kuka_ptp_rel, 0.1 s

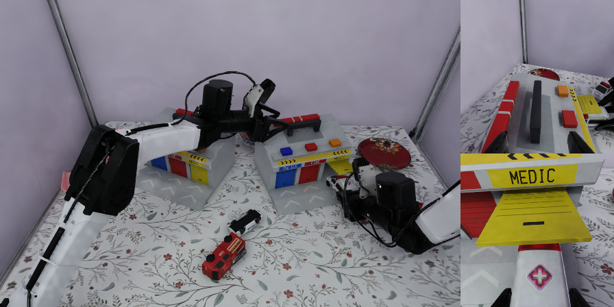R joints 22 106 29 49 7 4, 396 -257 46, 87 21 -45, 24 -97 -1, 44. L joints -34 145 123 10 38 7, 510 -70 202, 29 -94 -17, -96 -29 0, 50. Camera -173 39 657, 77 2 -64, 2 -100 -1

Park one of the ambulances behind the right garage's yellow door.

R: PTP_REL {A1 -0.18, A2 1.98, A3 1.59, A4 0.86, A5 -0.01, A6 -0.24}
R: GRIP(0.0)
L: PTP_REL {A1 -0.35, A2 1.96, A3 2.82, A4 -0.84, A5 -0.35, A6 -0.10}
L: GRIP(49.4)
